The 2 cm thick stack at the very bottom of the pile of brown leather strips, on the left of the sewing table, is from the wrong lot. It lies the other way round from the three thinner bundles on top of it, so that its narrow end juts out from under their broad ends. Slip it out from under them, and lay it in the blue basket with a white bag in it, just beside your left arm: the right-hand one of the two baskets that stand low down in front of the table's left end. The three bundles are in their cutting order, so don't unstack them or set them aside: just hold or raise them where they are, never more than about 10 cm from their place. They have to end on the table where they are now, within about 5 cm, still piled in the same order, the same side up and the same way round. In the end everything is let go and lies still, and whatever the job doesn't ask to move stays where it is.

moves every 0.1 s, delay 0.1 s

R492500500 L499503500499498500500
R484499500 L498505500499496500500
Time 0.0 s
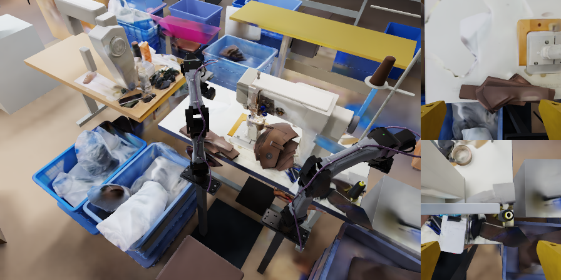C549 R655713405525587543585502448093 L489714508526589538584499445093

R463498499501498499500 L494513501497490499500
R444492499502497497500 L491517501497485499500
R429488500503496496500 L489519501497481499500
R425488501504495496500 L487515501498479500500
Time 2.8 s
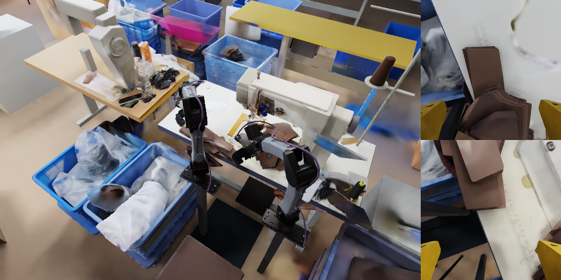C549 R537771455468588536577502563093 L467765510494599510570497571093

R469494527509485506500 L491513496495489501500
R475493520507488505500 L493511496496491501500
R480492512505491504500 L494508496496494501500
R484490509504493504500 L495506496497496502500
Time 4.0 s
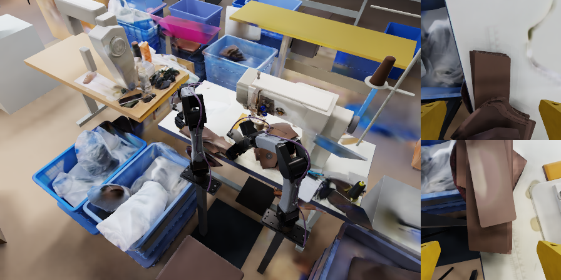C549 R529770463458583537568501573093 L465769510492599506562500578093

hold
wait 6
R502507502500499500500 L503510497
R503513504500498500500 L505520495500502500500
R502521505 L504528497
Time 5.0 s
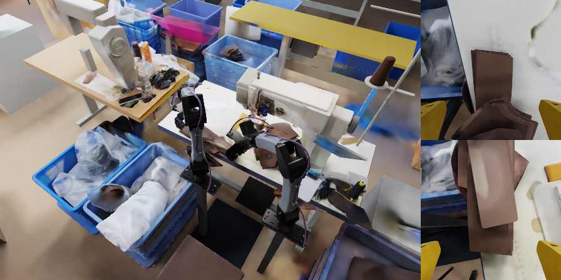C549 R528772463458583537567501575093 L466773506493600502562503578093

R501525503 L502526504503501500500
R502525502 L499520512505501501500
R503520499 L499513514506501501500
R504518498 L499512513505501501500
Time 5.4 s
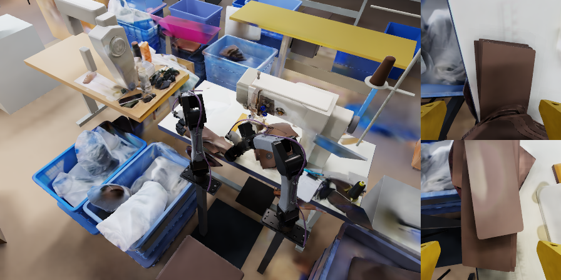C549 R527777465457583537566501575093 L466779506493600502562503578093

R503517497 L500511511505501501500
R504518497 L500512510504501501500
R504520495 L500512508503501500500
R504519495 L500510509503501500500
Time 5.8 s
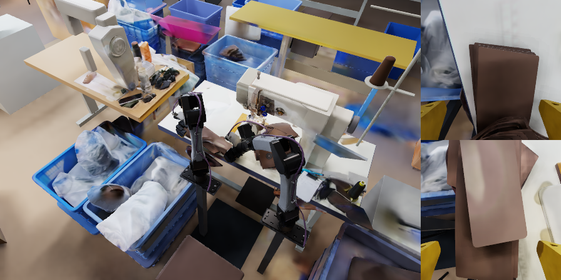C549 R526780466457582538566500575093 L466783506493600502562503578093

R504518495 L500510509503501501500
R505518495 L501510508503501500500
R505515494 L501508508503501500500
R506513493497501499500 L500505508503501500500
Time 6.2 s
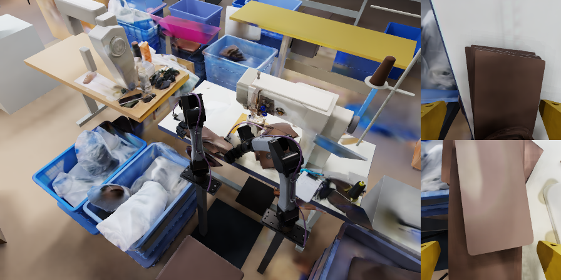C549 R526782466457582538566500575093 L466785506493600502562503578093

R506510494 L500503508503501501500
R506510494 L501502507503501501500
R506510493 L501502506503501500500
R506509494 L501502506
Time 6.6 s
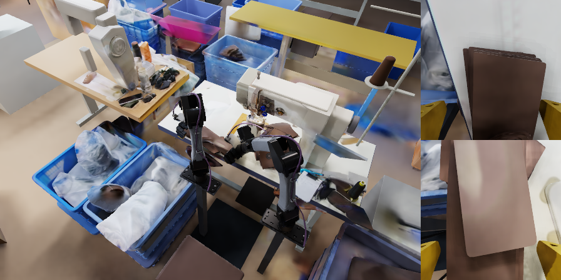C549 R526783466457582537566500575093 L466785507492600503562502578093

R505508494 L501501506
R503506496 L501501505
R502503497 L501501503
R501502499
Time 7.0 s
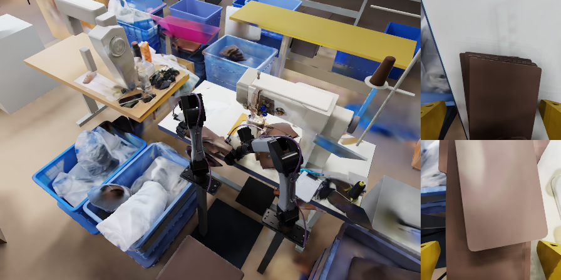C549 R527784465458583536566501575093 L465786508492600505562501578093

hold
hold
hold
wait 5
R501499500500500500460 L501500499500501500460
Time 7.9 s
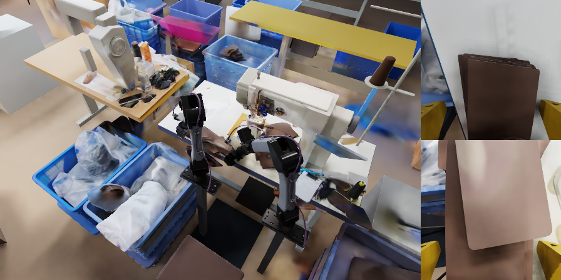C549 R527785464458583536566501575093 L465786508492600505562501578093

R501499500500500500460 L501500499500500500460
R500499500500500500460 L501500499500500500460
R500499500500500500460 L500500499500500500460
R500499500500500500460 L500499500500500500460
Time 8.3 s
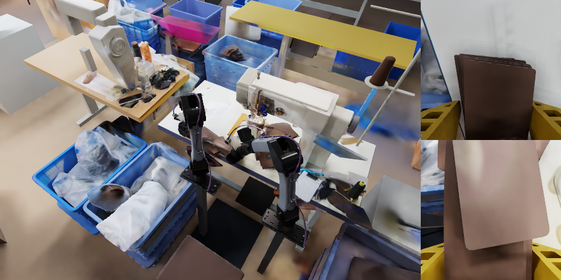C549 R527785464458583536566501575061 L466786508492600506562501578062

R500499500500500500460 L500499500500500500460
L498495501502500502490
L496490503504500504490
L489487510506500508490
L481483515509500511490
L468481527509500512490
L455479538509500512490
L443477550510500512490
L435476556510498512490
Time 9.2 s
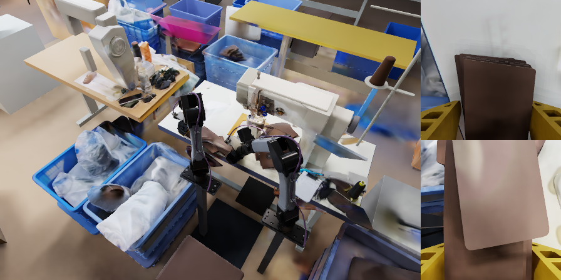C549 R527785465457583536566501575061 L459785516489599508564501577062

L436476553509497511490
L440477550507497510490
L443478548506496509490
L444479546505495508490
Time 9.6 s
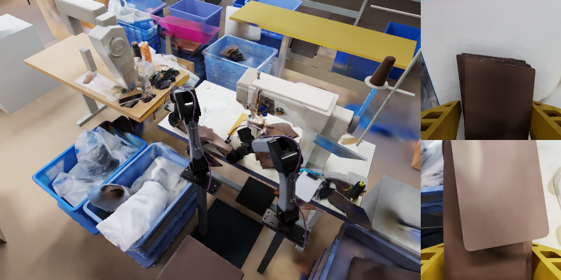C549 R527785464458583535566501575061 L444782531483598513563500578062

L445479543504494506490
L448480540502493504490
R500498502 L455483532500493502490
R499497504 L462485524498493501490
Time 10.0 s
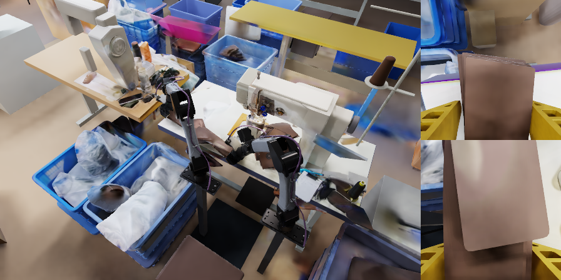C549 R528786463458585533566503575061 L429778548479596519559497580062

R499496505503500501490 L473490511496494500490
R498495506504500501490 L481493502494494499490
R498495506504500501490 L489496491494495499490
R498495506504500501490 L492496486494495499490
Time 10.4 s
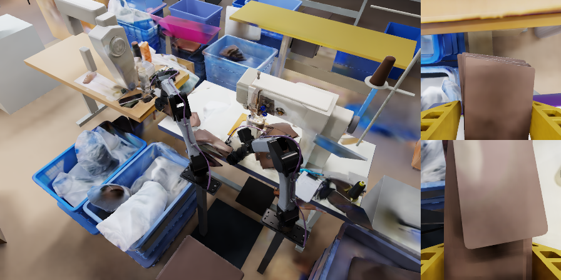C549 R528786463459585533566503575061 L424777555478596519558497581062

R498496506503500501490 L494495483495495499490
R498496506503500501490 L492494487496496500490
R499496505 L491493490498495501490
R499497504 L490493492499495501490
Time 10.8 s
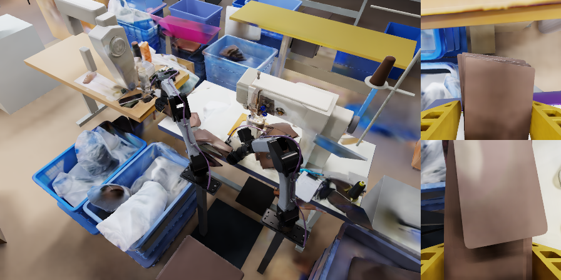C549 R527785464458584534566502575061 L425778552480597515558500582062

R499498503 L491494493499496501490
R500499502 L493494496
L497496499
hold
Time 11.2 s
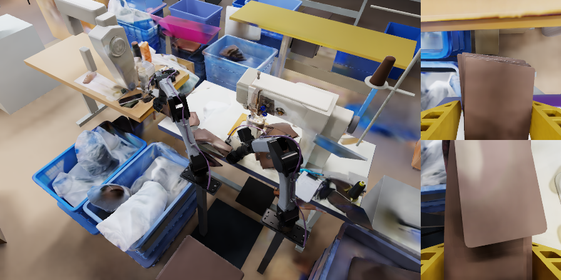C549 R527785464458583535566501575061 L422775550478596514555500584062

L503504500
L503504500
L502504500
L501502501
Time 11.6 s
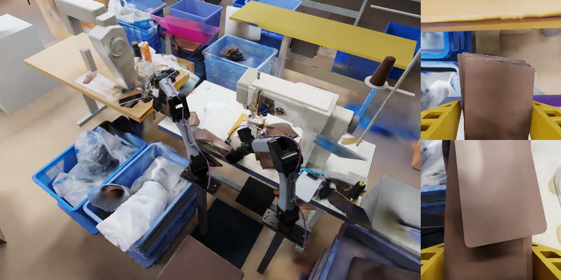C549 R527785464457583536566501575061 L422776550478597513554501584062

hold
hold
hold
hold
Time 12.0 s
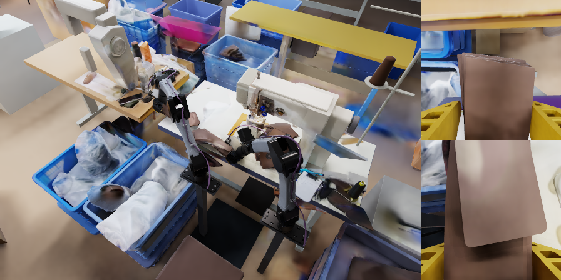C549 R527785464457583536566501575061 L422777550478597513554501584061

hold
R501500499499500499490 L499493499
R502500498498500497490 L499487497500501499490
R502500498497500496490 L495476486499501497490
R503500497496500495490 L492467477497501495490
R503500497494500494490 L486468458496501493490
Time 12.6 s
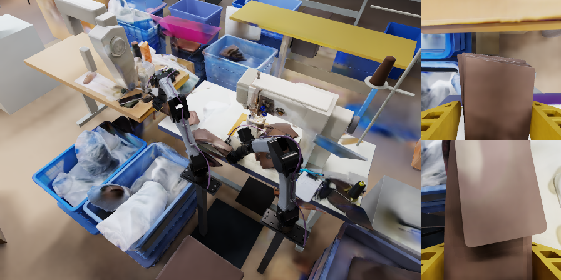C549 R527785464458583535566501575061 L421771549478597513554501584061

R504501496494500493490 L482471445495501492490
R503502495494500494490 L483481432494502492490
R503505495495500495490 L479469439502503496490
R503506494495500495528 L477465444508504500490
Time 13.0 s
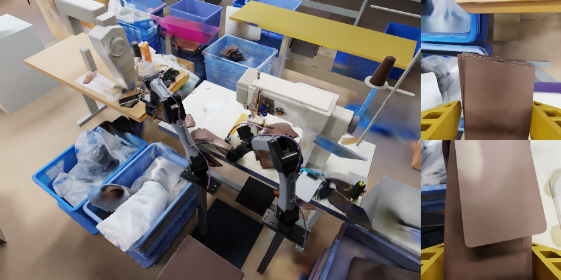C549 R527783465459585534565502576061 L415771526488599497551508586061

R503507494495500495528 L473468450512505503490
R503507494495500495524 L471478450512506504490
R503510491494500496500 L471486450510506504490
R504513487494500496500 L472492453510506504490
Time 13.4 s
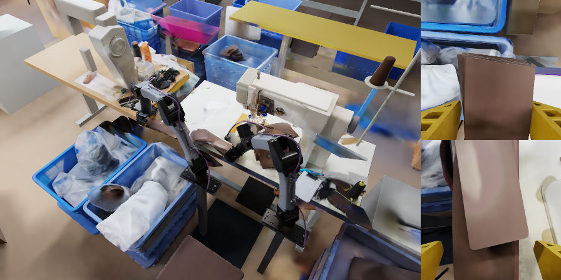C549 R527782467460585535566500575087 L406768504490599499549506587061

R503512489494500497500 L474495456509507505490
R503502491496500498500 L479504465510507506490
R502494492 L482512472510507506490
R504478491500499500500 L488526486510507507490
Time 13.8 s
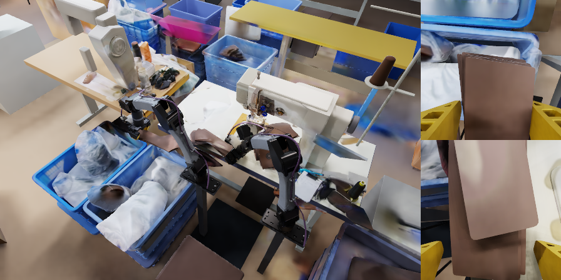C549 R529785464464588530567502575087 L400774487491600500549504587061

R506463490 L490535496510506508490
R508449486505499503500 L492544505510506509490
R508438483507499505500 L491549510511505510490
R510440477508499506500 L490556513511504510490
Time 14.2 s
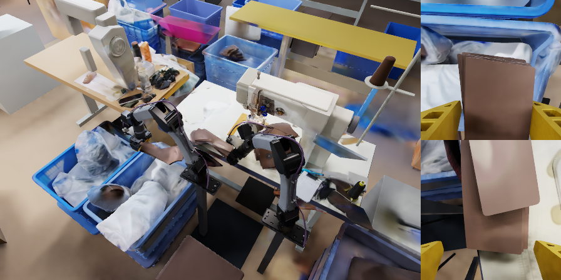C549 R531775460463588530566502575087 L401790482489599503552504586061

R514451470505499505500 L491565511509503508490
R515467466502499504500 L493570510508503507490
R513475468501499504500 L493569509508503507490
R509482475501499504500 L492563510509503508490
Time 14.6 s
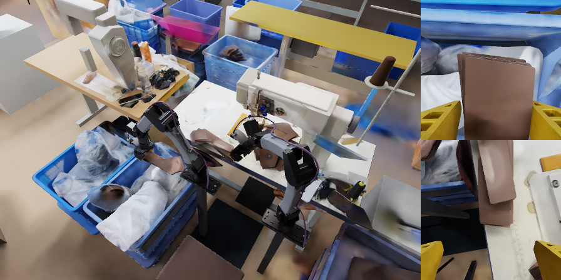C549 R535761453461585536567499574087 L403816481487599504552503585061

R505485480501498505500 L491558511509503508490
R503490487500498505500 L491552511509503508490
R501493490500498504500 L492548510508503507490
R499495491500498504500 L494543509508503507490
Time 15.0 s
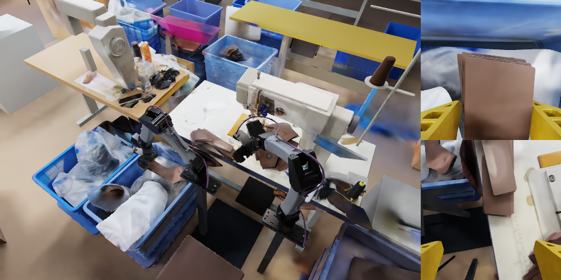C549 R536760451461585536567499574087 L403833481484598506552503585061

R498494492501498504500 L495540508507503506490
R498494493501498504500 L494534509507502506490
R498494493501498504500 L493530509507502506490
R498493494501498504500 L492526508506503506490
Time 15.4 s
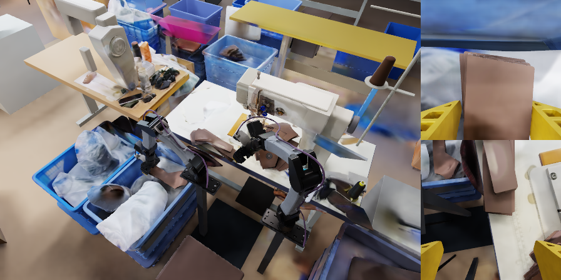C549 R536759450461585535567500574087 L404846481483598508552502585061

R498494497502498503500 L491520508506503506490
R499497499 L490512509505503506490
L489506509505503506490
L489502509505503506490
